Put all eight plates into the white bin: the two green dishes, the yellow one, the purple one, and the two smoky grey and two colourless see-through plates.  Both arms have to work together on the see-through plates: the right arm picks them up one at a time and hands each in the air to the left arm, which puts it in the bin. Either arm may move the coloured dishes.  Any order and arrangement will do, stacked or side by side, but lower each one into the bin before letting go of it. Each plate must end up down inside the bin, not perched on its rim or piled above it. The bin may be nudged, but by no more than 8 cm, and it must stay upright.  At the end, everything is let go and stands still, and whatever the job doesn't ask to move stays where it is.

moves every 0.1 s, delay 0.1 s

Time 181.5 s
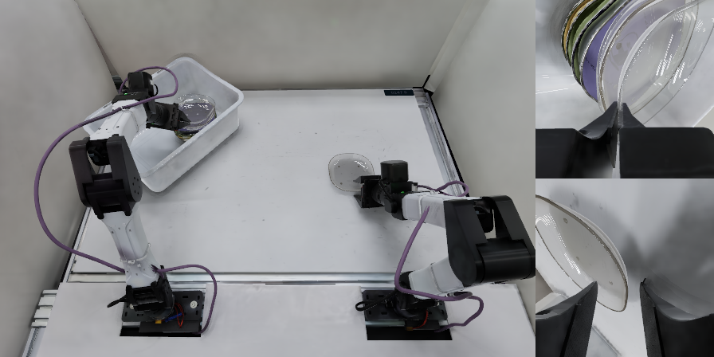C559 R566710366496579561504561421038 L433688414516583554521444580003

R499498502
hold
hold
hold
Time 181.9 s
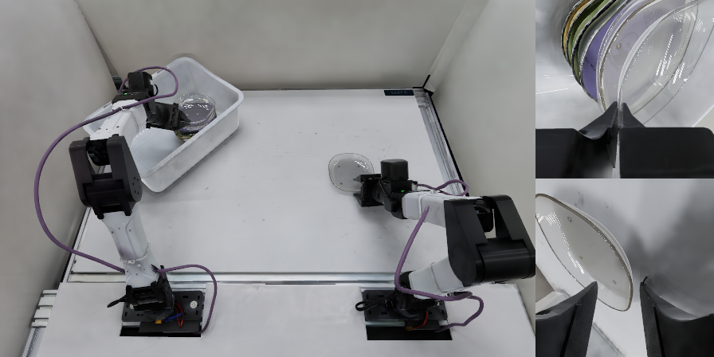C559 R566709367496579562504562421038 L433688415516583554521444580003

hold
R500501499499500500462 L500499500500499500515
R500501499499500500462 L500499500500499500515
R500501499499500500477 L499494499500499500513
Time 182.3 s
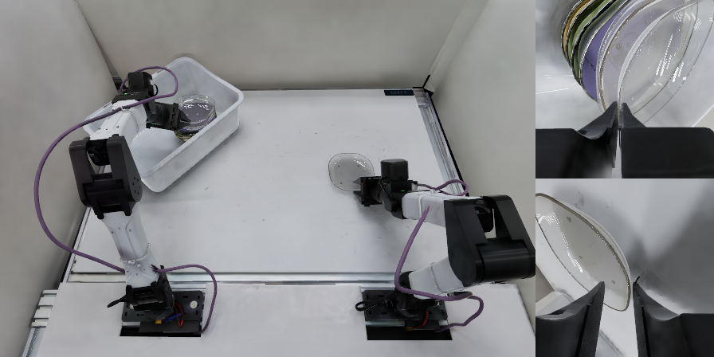C559 R566709367496579561504562421013 L433687415516583554521444580010

L499490497
L498482492
L498477486
R497490500500498500498 L502468476499503500500
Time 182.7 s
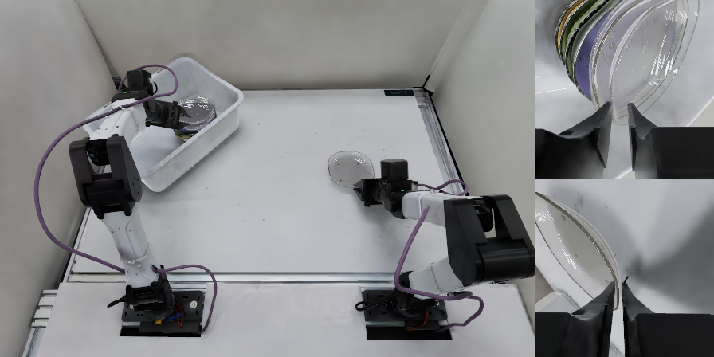C559 R566709367496579561504561421003 L433686415515582555521443579017

R494480501 L507458467501507500500
R484469503501494500498 L514453464502510499500
R475461505502491500498 L520456462503512499500
R472461505503490500498 L521473462500512499500
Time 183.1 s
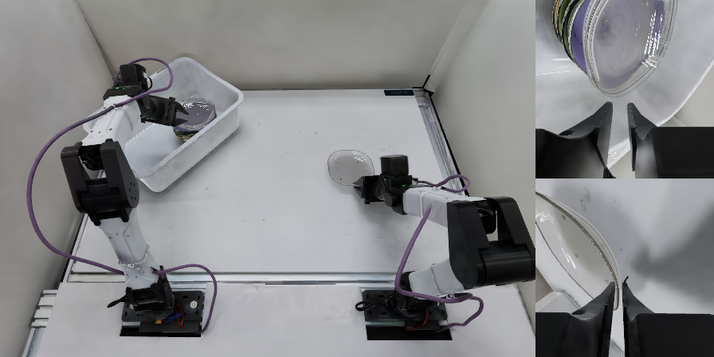C559 R564705368495580560505560420003 L434675411518580558524440576017

R467466505502489500498 L527487458496514499500
R466472502500489500498 L532493455494516499500
R461474503500488499498 L540491452495518499500
R459474505501488500498 L544486450496519499500
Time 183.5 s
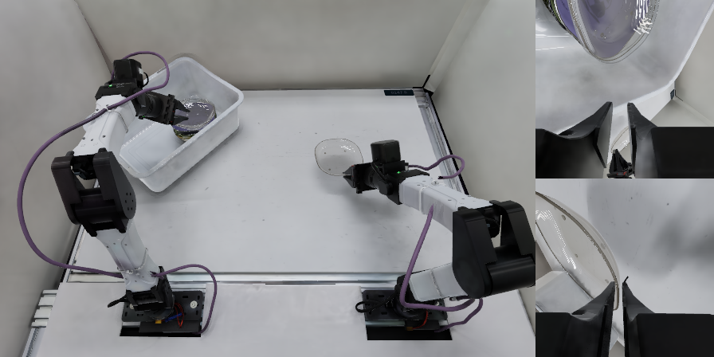C559 R554695371488579560513562422003 L439668405524578558531438572017

R459478506500489499498 L544484449498520499500
R460482505499489499498 L542485450498520498500
R460483505499489499498 L541489449497520498500
R460482505500489499498 L540492450497519498500
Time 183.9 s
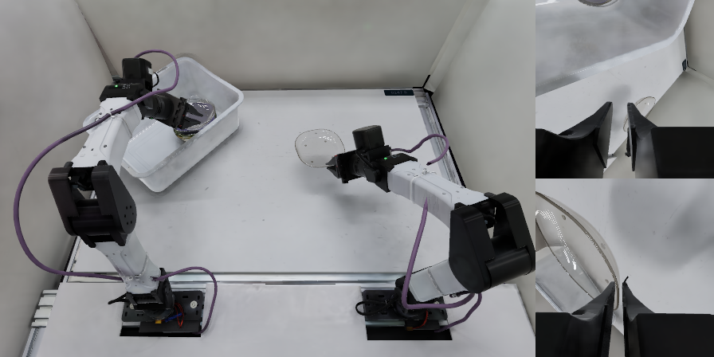C559 R541687374480578559522562425003 L451662396535576555542435563017

R460481506500489499498 L541493449497520499500
R459480506500489499498 L541492449497520499500
R459480506501489500498 L535493453497518499500
R459481505501488500498 L530495457497515499500
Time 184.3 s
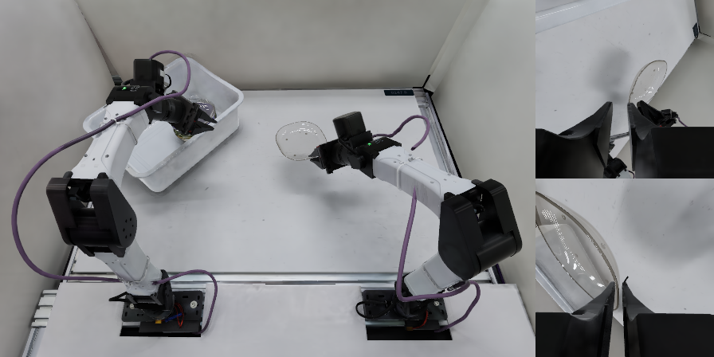C559 R528681377474578557530563428003 L462657387545575549552433554017

R458482504501488499498 L518501465496510499500
R458481504500488499498 L510505472495507500500
R457480504501488499498 L505506478495505500500
R460481503501488499498 L503507480495504500500
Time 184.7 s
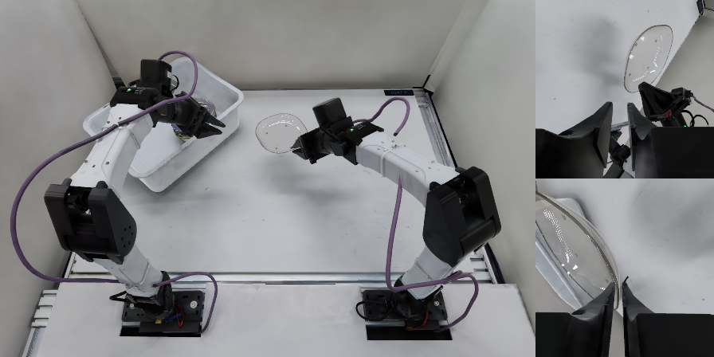C559 R515675380468577555537563432003 L467655382549574547556432548017

R472487500500491499498 L503506481495503500500
R476490499500492499498 L503506481495503500500
R480493499500493499498 L503505483495502500500
R479491500501493500498 L503502488497502500500
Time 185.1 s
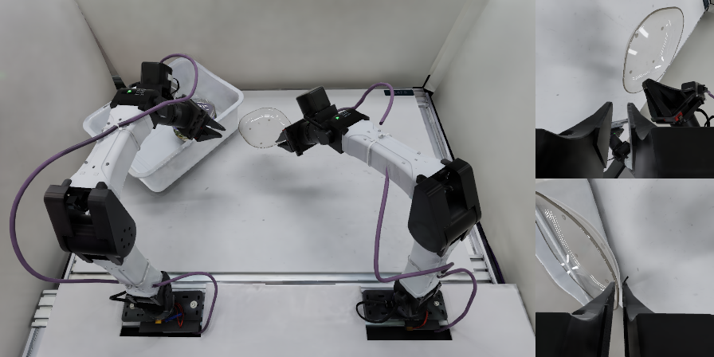C559 R505670382464577552543564436003 L467656379550575544557434549017

R479491500501493500498 L503500493
R484493499501494500498 L501501498
R486493499501495500498
R488494498501495500498
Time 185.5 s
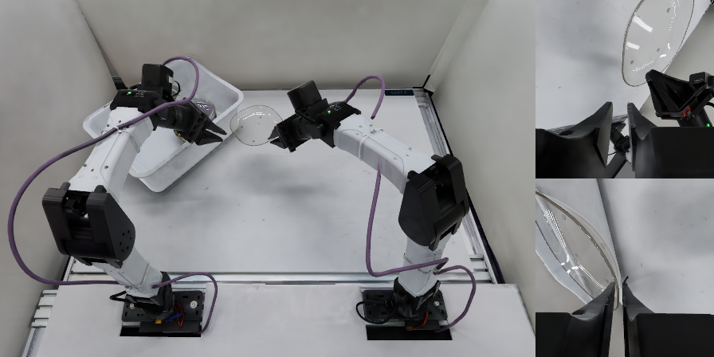C559 R500668383462577551545564438003 L468656377551576542557434549017

R488494499501495500498
R487493499502495500498
R487493499502495500498
R488494499502495500498
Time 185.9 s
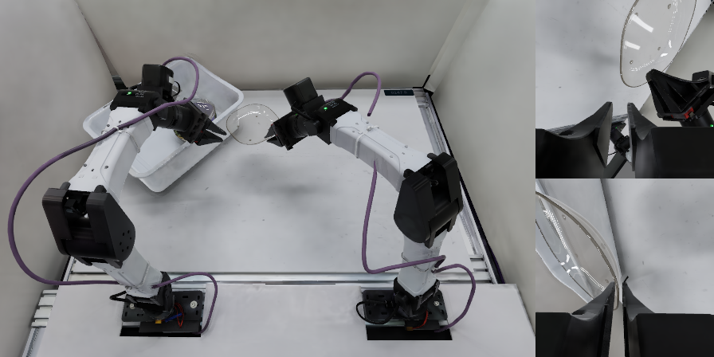C559 R498667383461577550547563439003 L468656377551576541557435549017

R490495498501496501498
R493496498501497501498
R495497498
R495497498
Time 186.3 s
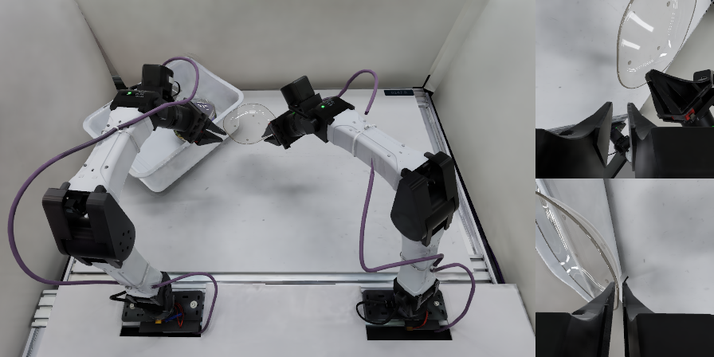C559 R496667383460577549548563439003 L468656377551576541557435549017

R495496499
R495496499
R495496499
R496497500
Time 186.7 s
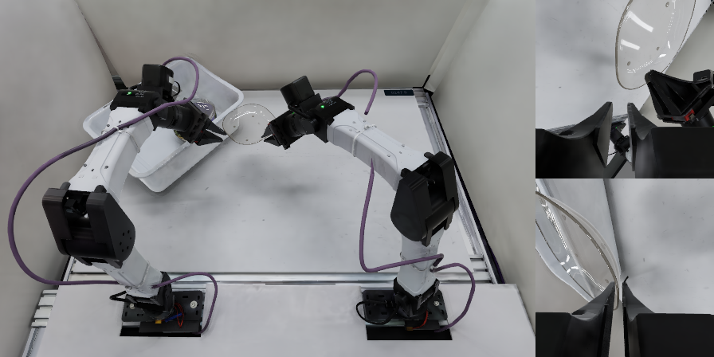C559 R496666383460577549549563440003 L468656377551576541557435549017

R498498501
R499498502
R499498502
R500498502
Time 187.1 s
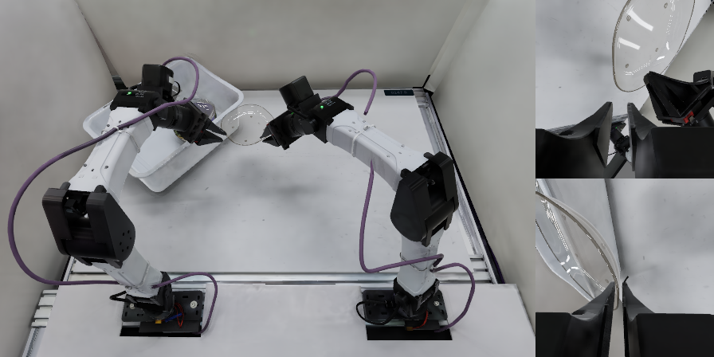C559 R495666382459577548549564441003 L468656377551576541557435549017

R500499502
hold
hold
hold
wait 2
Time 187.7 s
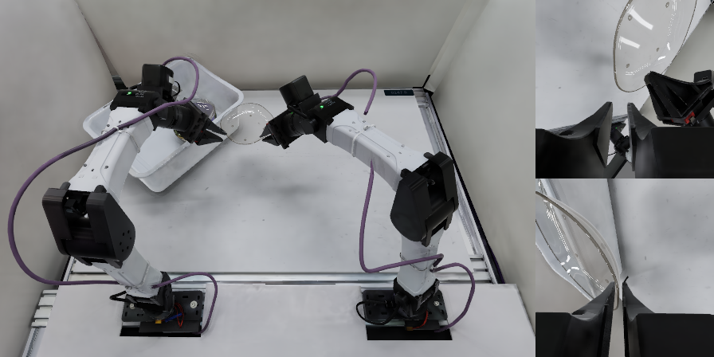C559 R495666383458577549549564441003 L468656377551575542557434549017

hold
L504507504499499499527
L508514509498499498527
L507514508498499498519
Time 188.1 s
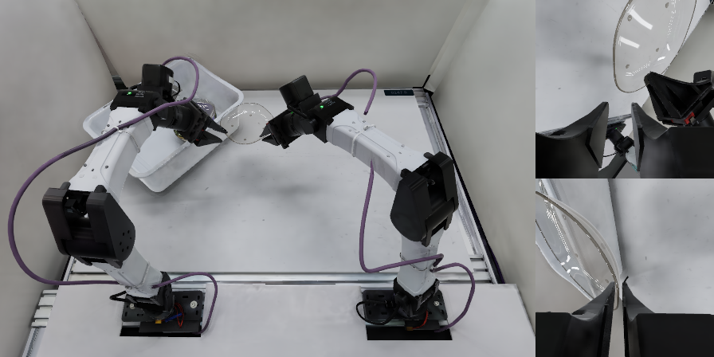C559 R495666383458576549549564441003 L468657377551575542557434549034

L510516508
L511513506
L512510506
L511510506
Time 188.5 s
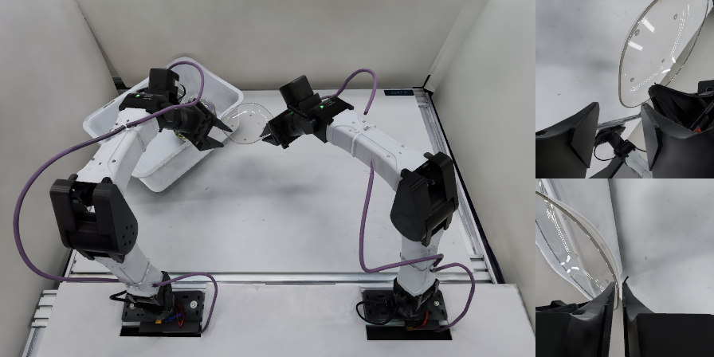C559 R495666383458576549549564441003 L470662380551575541557434550043

L509510506
L508509505
L506508504
L505508503
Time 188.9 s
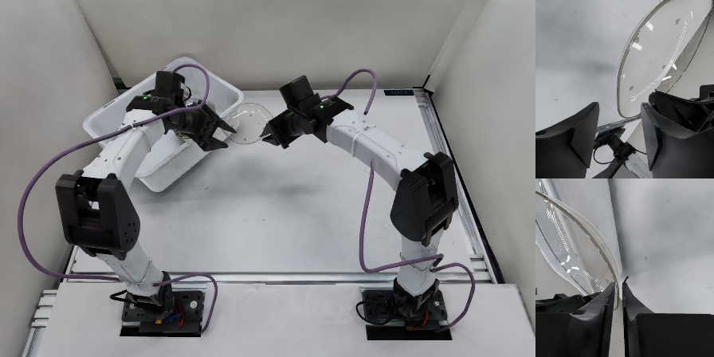C559 R495666383458576549549564441003 L472665381552575541556434549043

L505509503
L504508502
L504506501
L503504501
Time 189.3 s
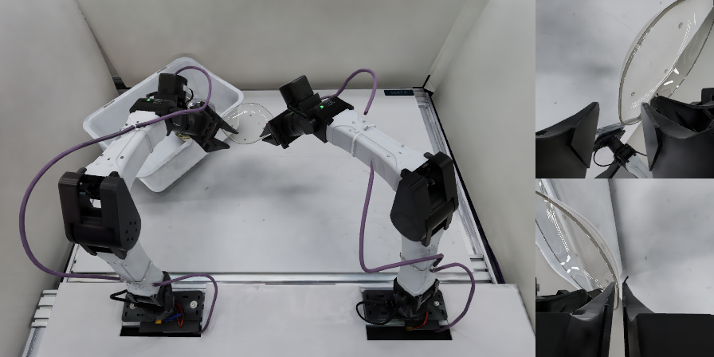C559 R495666383458576549549564441003 L473666382552575541556433549043

L502503501
L502503500
L502503500
L502503500
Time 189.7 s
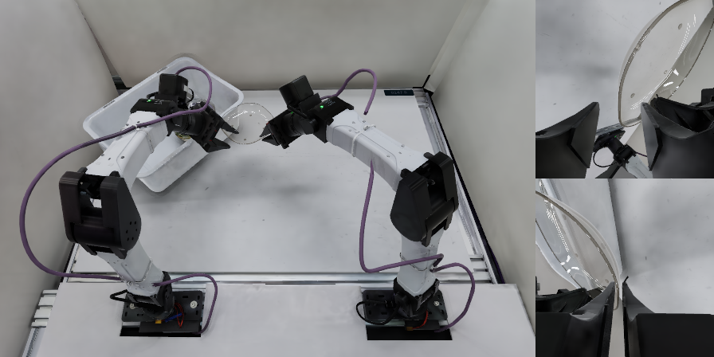C559 R495666383458576549549564441003 L473667382553574541556433549043

L501502500
hold
hold
hold
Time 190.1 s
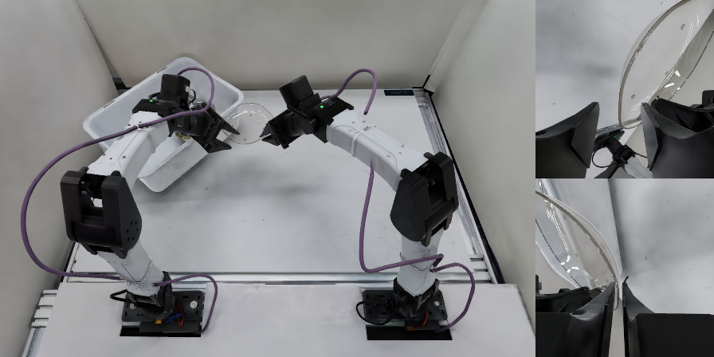C559 R495666383458576549549564441003 L474667382552575541556434550043

hold
hold
L500500500500500500460
L500500500500500500460
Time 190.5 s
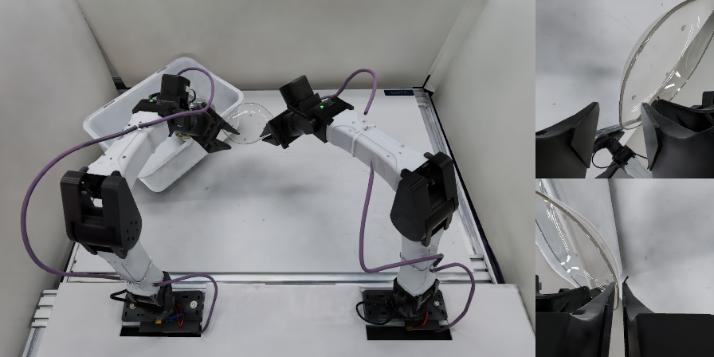C559 R495666383458576549549564441003 L474667382552575541556434550037

L500500500500500500470
hold
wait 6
R500500500500500500538
R500500500500500500538
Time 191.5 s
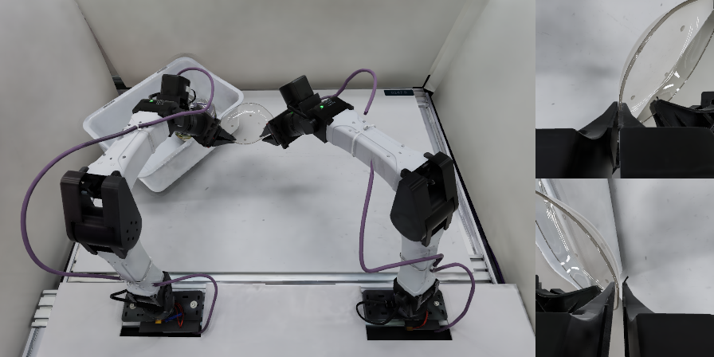C559 R495666383458576549549564441006 L474667382552575541555434551003

R500500499500500500531
hold
hold
hold
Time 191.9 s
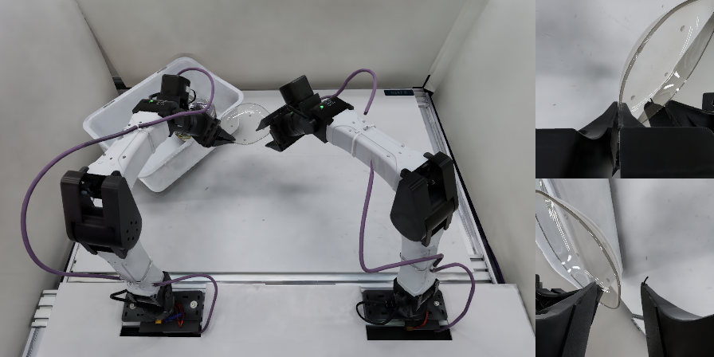C559 R495666383458576549549565441040 L473668382551575541556434551003

hold
R505492494
R510484489
R519477480 L498498501500499499498
R527468472 L495498503
R533464465 L485497511501494499498
R537465465 L475496519501490499498
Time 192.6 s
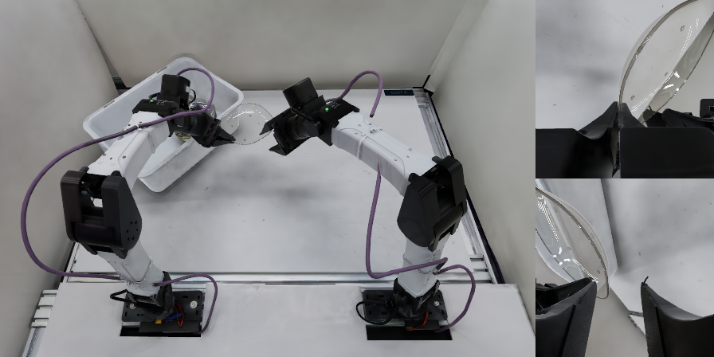C559 R498663378459577548549563440040 L473668382551575541556434551003

R538474469 L465494527501486499498
R535483472 L458493533502483499498
R524491481 L457489538503482499498
R514496487 L458484540505482499498
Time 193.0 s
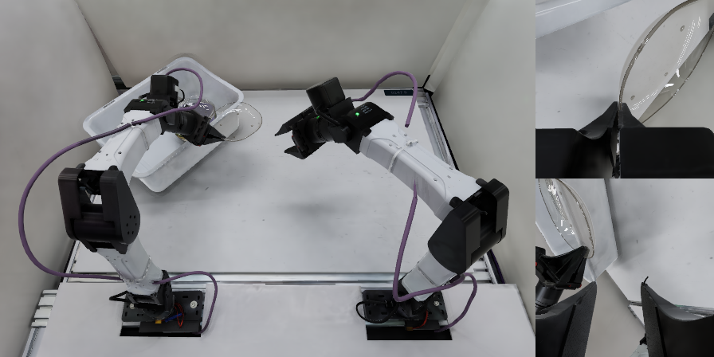C559 R508655370458575550548566442040 L464670387546577544550436558003

R507497493 L459482542505482499498
R505498495 L458483541505482500498
R505498495 L458488541504482500498
R505497496 L457492540503482501498
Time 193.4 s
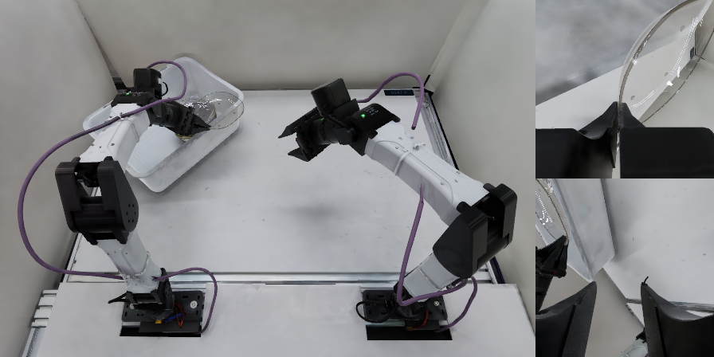C559 R510655368458576549549565441040 L453670396539576551541436565003

R504496497 L458497539502482502498
R503496498 L458500539502483503498
R501496499 L460506536501483504498
L463508532500484504498
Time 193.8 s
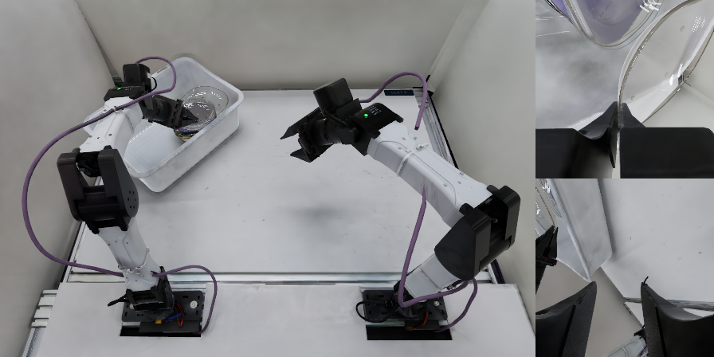C559 R511654367458576549549564441040 L443673405531578554533438571003

L470504526501487503498
L477503521501489502498
L482502517502491502498
L484501516502492502498
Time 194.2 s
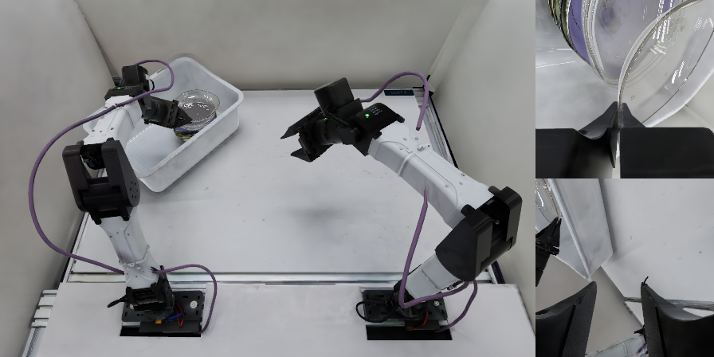C559 R511654367458576549549565442040 L436680410524582552529443577003

L485498516503493502498
L487497515503494501498
L488495515503495501498
L488494514504495501498
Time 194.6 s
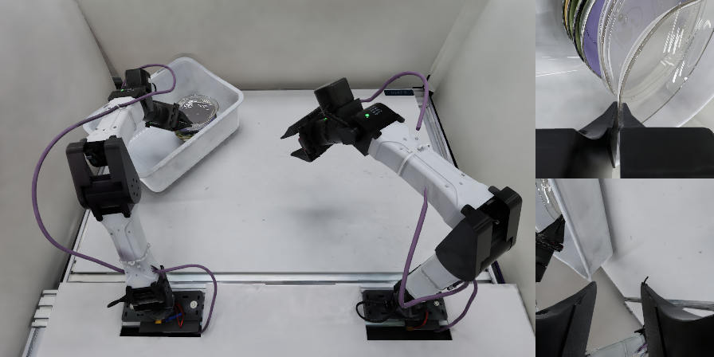C559 R511654367458576549549565442040 L435685410522584550527446579003

L488494514503495501498
L489497512503495501498
L489499511502495500498
L489498510502495500498
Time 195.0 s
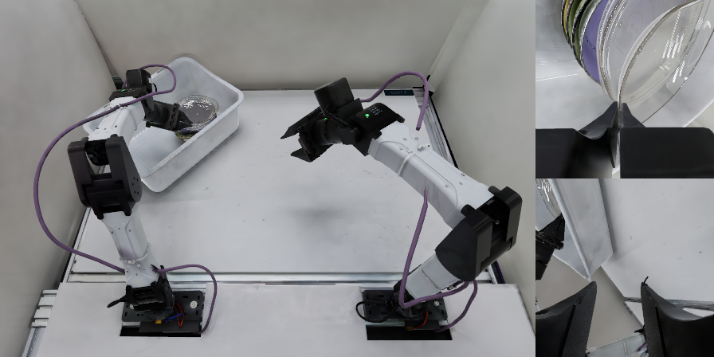C559 R511654367458576549549565442040 L435686412522584550527446579003

L490497509502496501498
L490496508502496501498
L491495508502496501498
L491495508502496501498
L491495508502496501498
L491494507502497501498
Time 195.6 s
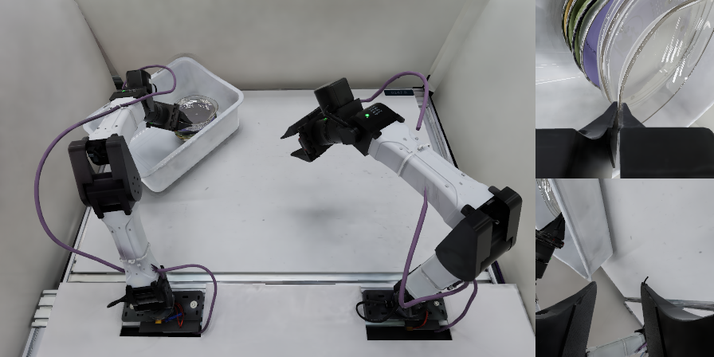C559 R511654367458576549549565442040 L435687412522584550526446580003

L493494506502497500498
L495493504
L499494503
L501495502
